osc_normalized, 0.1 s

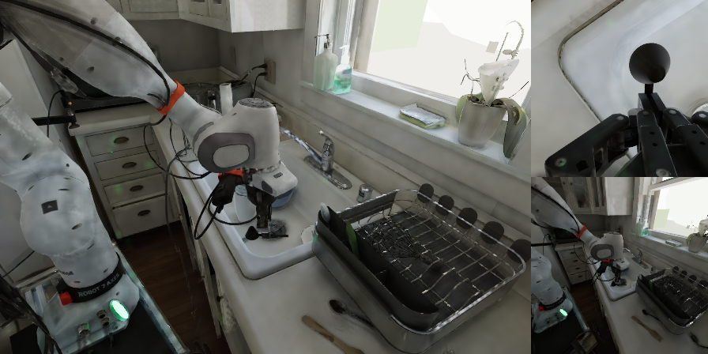R 358 -207 68, 2 -5 -100, 75 66 -2, 7. Camera -14 -593 589, 58 60 -55, 72 -70 0

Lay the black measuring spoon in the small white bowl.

[0.033, 0.033, -0.011, -0.006, -0.004, -0.009, 1.00]
